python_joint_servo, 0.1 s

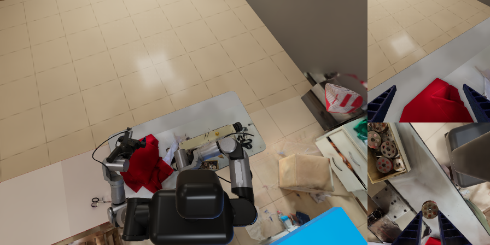R joints -94 -23 94 -106 99 -74 -60, 221 3 73, -5 -16 -99, -97 25 1, 25. L joints -4 28 24 -127 46 75 101, 441 316 207, 79 -21 -57, -26 -97 1, 103. Camera 45 20 1340, 39 0 -92, -2 -100 -1
right.servo_j([-1.648, -0.410, 1.639, -1.852, 1.722, -1.285, -1.043])
right.gripper.move(0.025)
left.servo_j([-0.062, 0.484, 0.414, -2.210, 0.805, 1.303, 1.764])
left.gripper.move(0.103)

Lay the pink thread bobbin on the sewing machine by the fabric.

right.servo_j([-1.692, -0.267, 1.656, -1.633, 1.678, -1.228, -1.231])
right.gripper.move(0.014)
